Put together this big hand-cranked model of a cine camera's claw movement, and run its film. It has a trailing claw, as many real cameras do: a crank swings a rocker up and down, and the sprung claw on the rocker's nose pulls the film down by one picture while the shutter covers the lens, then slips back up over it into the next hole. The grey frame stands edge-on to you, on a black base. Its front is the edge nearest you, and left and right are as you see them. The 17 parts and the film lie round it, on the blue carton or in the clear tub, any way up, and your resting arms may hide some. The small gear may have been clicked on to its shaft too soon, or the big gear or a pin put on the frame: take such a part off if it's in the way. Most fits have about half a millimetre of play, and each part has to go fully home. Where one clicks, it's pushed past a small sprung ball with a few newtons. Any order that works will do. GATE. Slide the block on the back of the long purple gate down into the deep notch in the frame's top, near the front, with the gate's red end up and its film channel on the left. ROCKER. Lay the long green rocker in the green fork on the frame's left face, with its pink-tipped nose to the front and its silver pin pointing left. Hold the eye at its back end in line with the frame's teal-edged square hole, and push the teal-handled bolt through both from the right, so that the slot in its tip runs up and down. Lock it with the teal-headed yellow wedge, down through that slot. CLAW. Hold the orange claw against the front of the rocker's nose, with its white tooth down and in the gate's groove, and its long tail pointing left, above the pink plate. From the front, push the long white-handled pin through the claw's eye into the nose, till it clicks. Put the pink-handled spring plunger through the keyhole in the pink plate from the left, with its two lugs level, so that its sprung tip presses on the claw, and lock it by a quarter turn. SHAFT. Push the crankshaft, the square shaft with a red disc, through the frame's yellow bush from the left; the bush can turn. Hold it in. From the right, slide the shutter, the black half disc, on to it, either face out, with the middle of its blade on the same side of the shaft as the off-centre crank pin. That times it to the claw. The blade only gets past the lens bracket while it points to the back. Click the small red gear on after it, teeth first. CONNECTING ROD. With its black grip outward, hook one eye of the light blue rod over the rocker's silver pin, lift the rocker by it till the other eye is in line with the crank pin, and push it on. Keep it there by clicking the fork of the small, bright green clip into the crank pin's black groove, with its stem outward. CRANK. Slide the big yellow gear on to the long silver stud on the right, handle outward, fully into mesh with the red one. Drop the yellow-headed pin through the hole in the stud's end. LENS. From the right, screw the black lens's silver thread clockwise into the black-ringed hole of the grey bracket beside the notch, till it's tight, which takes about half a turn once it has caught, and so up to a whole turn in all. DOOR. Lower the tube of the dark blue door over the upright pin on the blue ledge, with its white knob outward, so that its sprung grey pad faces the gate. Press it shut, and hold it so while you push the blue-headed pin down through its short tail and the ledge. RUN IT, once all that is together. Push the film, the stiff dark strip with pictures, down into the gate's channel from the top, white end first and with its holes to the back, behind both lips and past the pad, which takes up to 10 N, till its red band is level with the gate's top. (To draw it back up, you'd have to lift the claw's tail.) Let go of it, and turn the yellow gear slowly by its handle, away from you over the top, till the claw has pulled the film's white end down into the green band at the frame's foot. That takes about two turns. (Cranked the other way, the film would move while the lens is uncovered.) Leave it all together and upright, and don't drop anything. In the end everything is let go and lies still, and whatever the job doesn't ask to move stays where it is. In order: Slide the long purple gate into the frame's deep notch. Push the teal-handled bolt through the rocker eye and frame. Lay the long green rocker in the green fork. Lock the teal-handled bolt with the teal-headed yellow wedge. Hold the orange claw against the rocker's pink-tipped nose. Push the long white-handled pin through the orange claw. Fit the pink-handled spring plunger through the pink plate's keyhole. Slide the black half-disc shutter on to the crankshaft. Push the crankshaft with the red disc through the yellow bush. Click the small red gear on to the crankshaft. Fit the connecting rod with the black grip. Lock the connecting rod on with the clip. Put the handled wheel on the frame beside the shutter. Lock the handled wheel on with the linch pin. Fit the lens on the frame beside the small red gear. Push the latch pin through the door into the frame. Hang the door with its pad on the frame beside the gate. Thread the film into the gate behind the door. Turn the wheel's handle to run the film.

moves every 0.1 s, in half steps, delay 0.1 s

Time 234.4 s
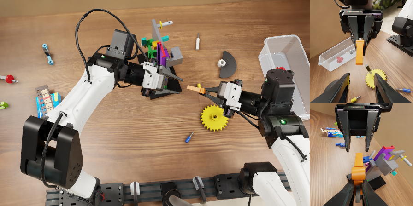C569 R529663321412527540529463588009 L514659323596523482474538411033

R502520494 L503496488
R502512496 L503496490
R500506498 L503496490
R500504498 L500496494
